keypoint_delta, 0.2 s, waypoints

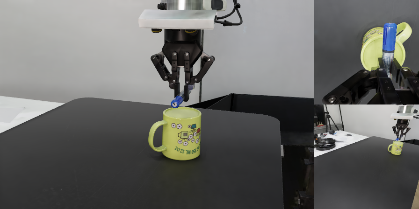R 53 180 668, 0 100 0, -96 0 30, 17. Camera 316, 0 29 96, 100 0 0

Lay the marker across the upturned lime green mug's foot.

R499501501485500504518500494
